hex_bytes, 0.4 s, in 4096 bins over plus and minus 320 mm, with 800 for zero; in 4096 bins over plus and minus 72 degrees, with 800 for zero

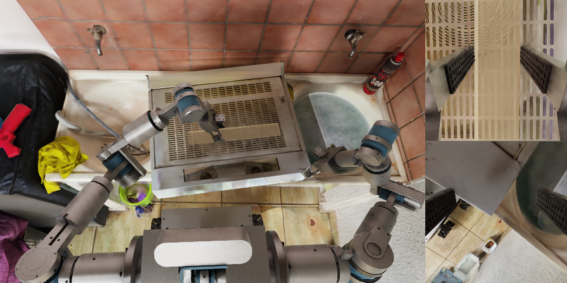R 380 961 323, -5 96 28, 75 -15 64, 92. L 51 979 448, 36 93 5, 12 1 -99, 57. Camera 1133, 1 92 39, 100 -1 0

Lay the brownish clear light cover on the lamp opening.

80080080080080080002B81582C7A08017FE7FCD1F
